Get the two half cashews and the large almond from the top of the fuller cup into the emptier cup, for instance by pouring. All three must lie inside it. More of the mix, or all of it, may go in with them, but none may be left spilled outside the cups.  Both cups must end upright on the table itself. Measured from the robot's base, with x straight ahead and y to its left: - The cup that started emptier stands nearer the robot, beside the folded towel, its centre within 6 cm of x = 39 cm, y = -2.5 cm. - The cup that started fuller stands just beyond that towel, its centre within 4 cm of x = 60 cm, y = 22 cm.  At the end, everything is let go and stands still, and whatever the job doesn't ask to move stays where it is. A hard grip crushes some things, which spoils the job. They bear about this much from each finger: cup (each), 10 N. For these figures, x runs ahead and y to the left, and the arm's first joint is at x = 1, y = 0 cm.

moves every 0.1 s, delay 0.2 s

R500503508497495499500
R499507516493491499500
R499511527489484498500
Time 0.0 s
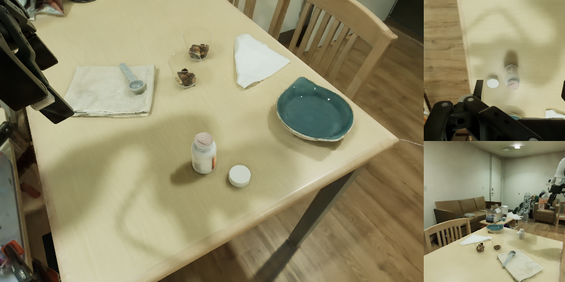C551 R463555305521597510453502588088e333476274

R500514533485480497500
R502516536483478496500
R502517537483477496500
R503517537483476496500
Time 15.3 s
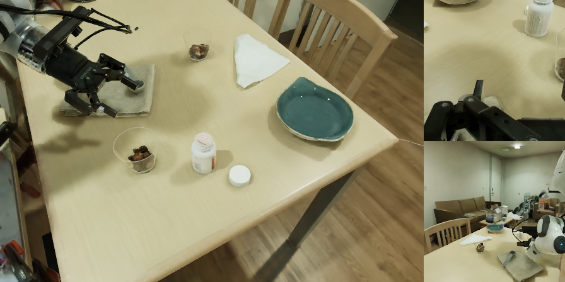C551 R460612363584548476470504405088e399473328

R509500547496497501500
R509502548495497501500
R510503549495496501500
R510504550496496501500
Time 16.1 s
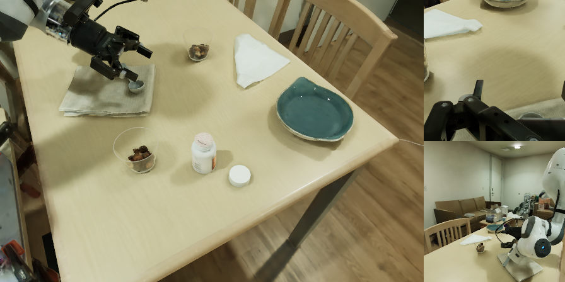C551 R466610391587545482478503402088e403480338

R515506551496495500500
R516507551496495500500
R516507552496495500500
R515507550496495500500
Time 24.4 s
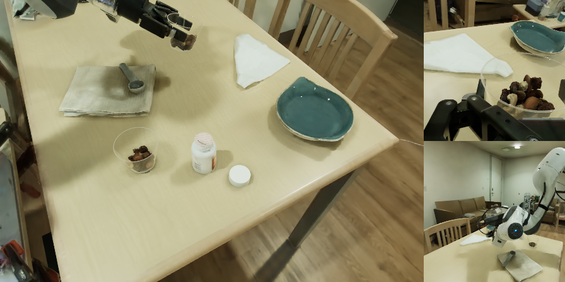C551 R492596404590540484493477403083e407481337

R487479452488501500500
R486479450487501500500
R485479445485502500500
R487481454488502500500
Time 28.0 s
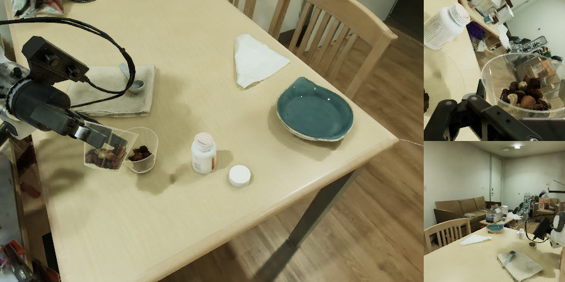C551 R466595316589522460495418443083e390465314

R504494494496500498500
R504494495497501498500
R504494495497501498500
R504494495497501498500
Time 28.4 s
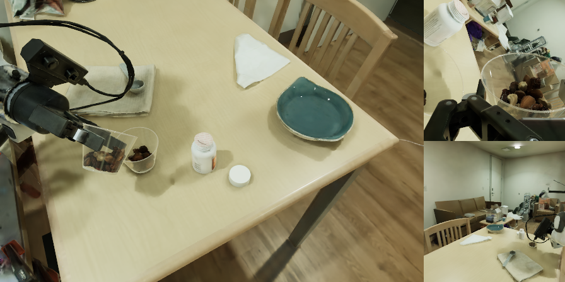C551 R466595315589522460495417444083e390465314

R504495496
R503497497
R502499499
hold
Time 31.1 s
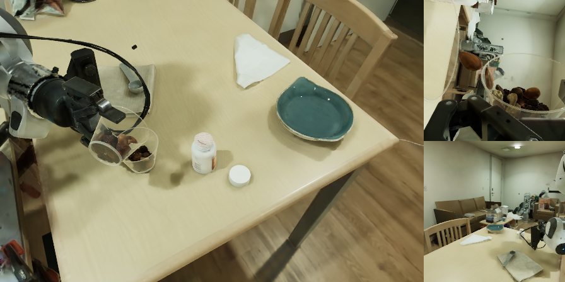C551 R470593319587507450513401509083e399472326

R494500508487500503500
R494499507489500502500
R494499507491501501500
R493498506493501501500
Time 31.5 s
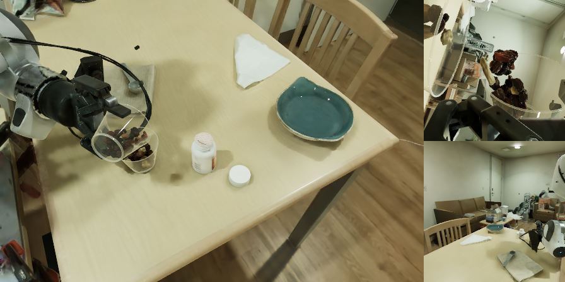C551 R471593320586503450517404524083e402474330

R493498506493501501500
R493498506494500501500
R493498506494500501500
R493498506494500501500
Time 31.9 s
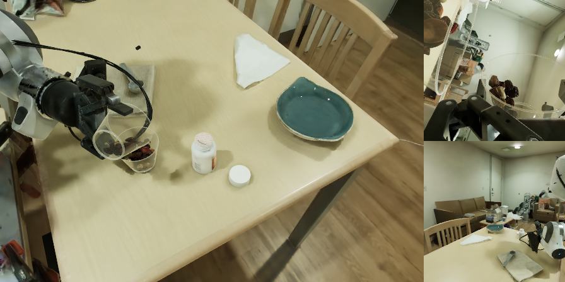C551 R471593321586501449519407530083e403476331

R494498506493500501500
R494498506493500501500
R493498505494501501500
R493498505495501501500
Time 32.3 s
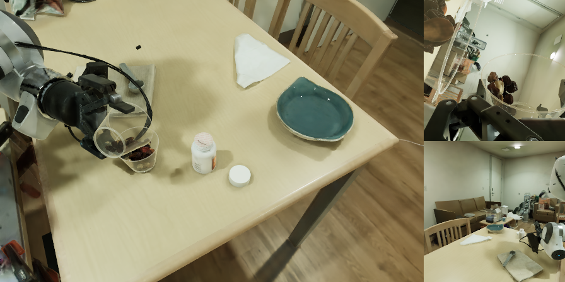C551 R471593322586500450520409535083e404477332

R493497504497501500500
R493497504
R493497503
R492497503
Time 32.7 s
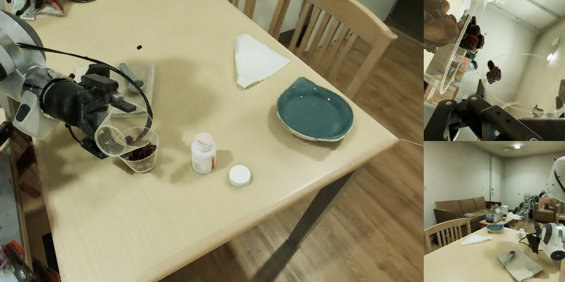C551 R472594322586499449522410538083e404477333

R493498503
R495499503
R498499501
hold
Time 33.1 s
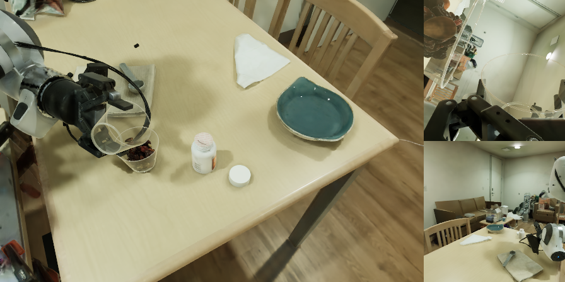C551 R470593323586498449521410539083e403477334

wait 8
R500495496507500498500
R499489493514500496500
R501486508522501494500
R503484524527501493500
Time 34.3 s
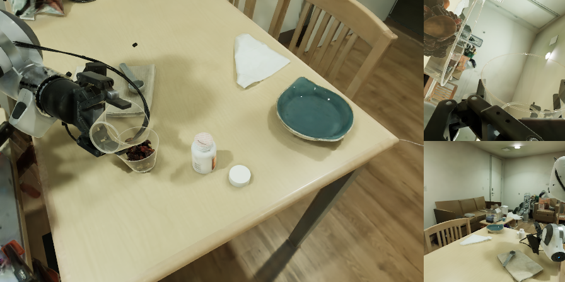C551 R470593323586498449520410538083e403477334

R501487523523500495500
R502491532524501494500
R502496537525502493500
R501500530521502495500
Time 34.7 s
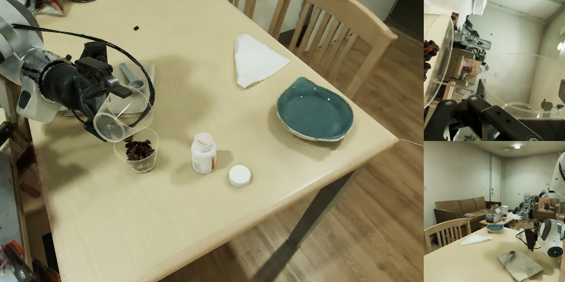C551 R471589328585502448515403520083e400474330

R502503535522502495500
R503505539525502494500
R502505532521501495500
R502506537522501494500
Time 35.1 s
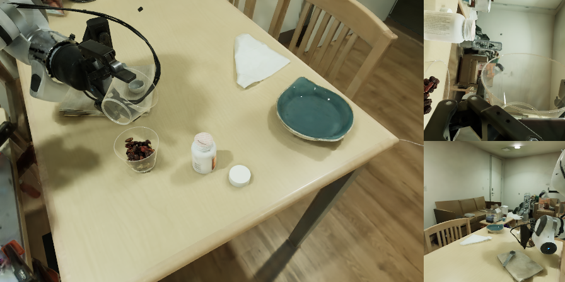C551 R473587337584507447509400501083e398473329

R502509541524502493500
R500510534520501494500
R501512539522502494500
R502514543524502493500
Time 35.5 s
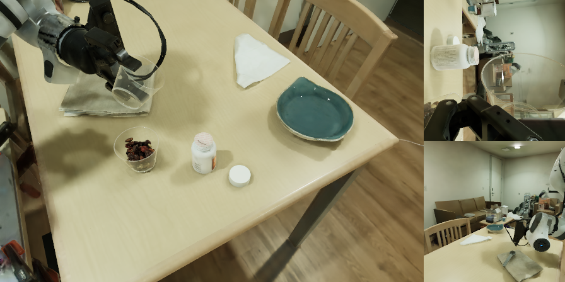C551 R475587347584513447503402482083e398473330

R501513535520502495500
R502513539522502494500
R502515543524502493500
R501513536520502495500
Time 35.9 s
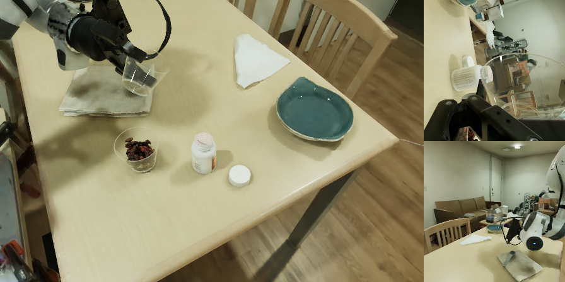C551 R476588357584517449497407464083e399475332

R501514540522502494500
R501516543524502493500
R500514536520502494500
R501516540522502494500
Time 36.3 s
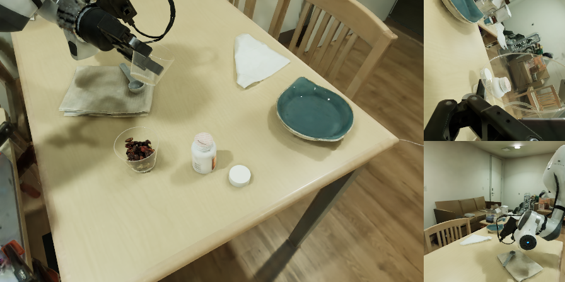C551 R478590367584522451491415448083e401477335

R502518544524502494500
R501516537521502495500
R502516540522502494500
R502518544524502493500
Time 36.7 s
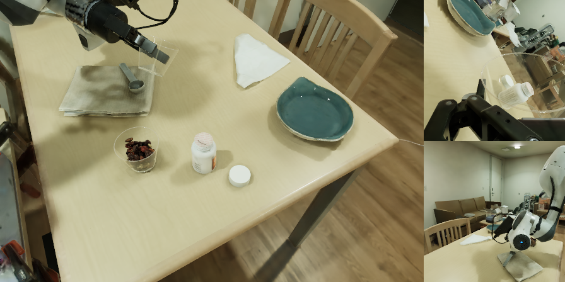C551 R479593377585526454486427433083e402480338

R501516537520501494500
R502517542522501493500
R503519546524501492500
R503516539520501494500
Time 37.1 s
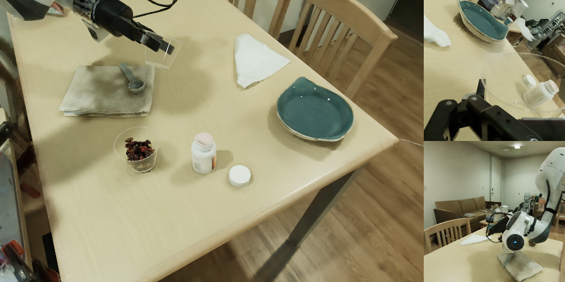C551 R480595386585530456480442421083e404483341

R504519542522501493500
R505521546524501492500
R504518539520500493500
R505522542522500492500
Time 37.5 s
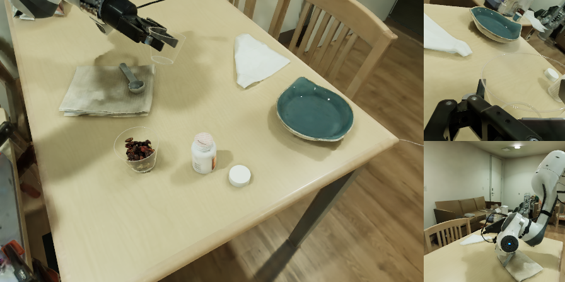C551 R481599396585534460475458413083e406487345

R505526544524500491500
R504522537520500493500
R504528534520500493500
R503530530521500493500
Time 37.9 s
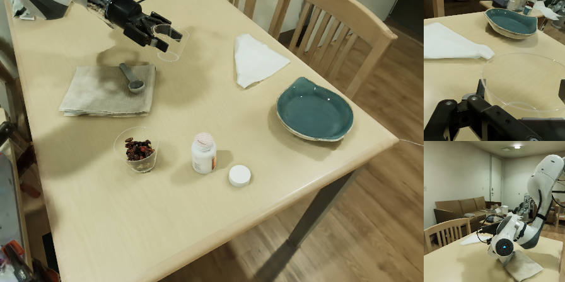C551 R483604405586535464471477407083e408492349

R503526525518499493500
R501527519513499495500
R500525515508498496500
R499524513506498497500
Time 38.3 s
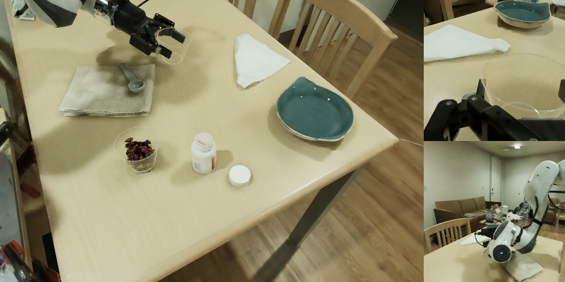C551 R484610410587536468468493406083e409497353

R499520513505497497500
R499517512505497498500
R499515512504497498500
R499513511504497498500
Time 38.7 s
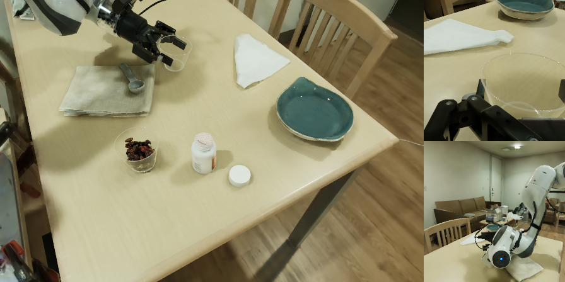C551 R484616411588536468467496406083e410501355

R499513511504497498500
R498512510504497498505
R498512508505497498505
R498511508505498498500
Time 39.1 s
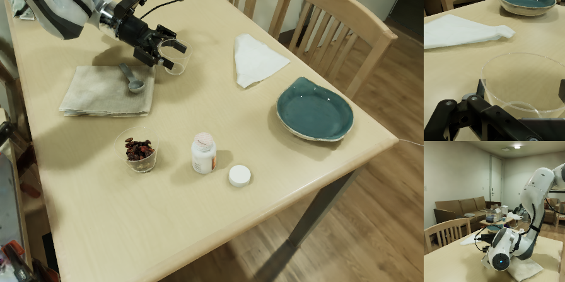C551 R484619411588536468468496406083e411503356

R498509508504497498500
R498506509504497498500
R498505510504497498500
R498504510504497498500
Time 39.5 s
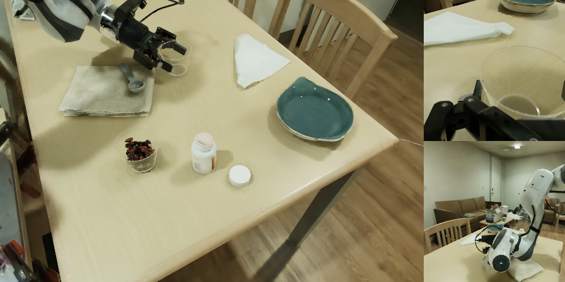C551 R484621411587536468467496406088e411504356

R498504510504497498500
R498503508503498498500
R498503505502499499500
R500502503
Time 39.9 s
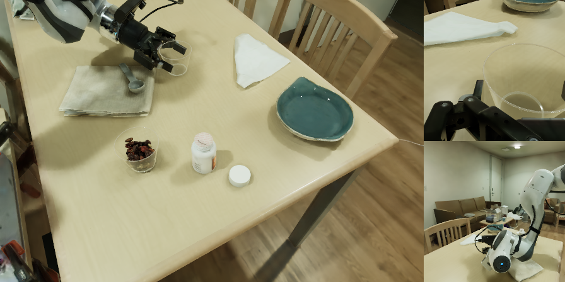C551 R484621412588536470469498405088e410504357

hold
hold
hold
hold
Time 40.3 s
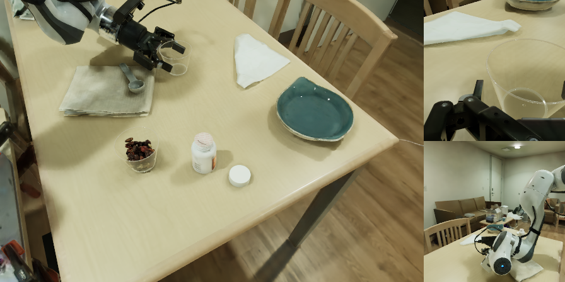C551 R483622413589536471469500405088e410505358

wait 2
R489500501
R479500503
R469494506
R461488507
R455478506
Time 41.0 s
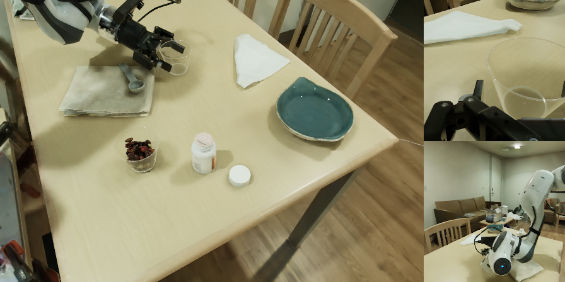C551 R482622415589536472470500405088e409505358

R452469505
R455462503
R459459501
R472467495
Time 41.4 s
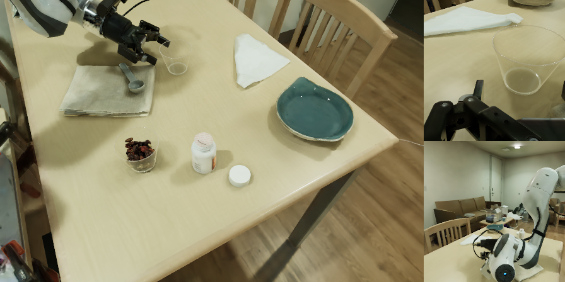C551 R471619420589537473471501404088e405504359

R484476490
R492485486497501500500
R496490485497501500500
R497493488497501500500
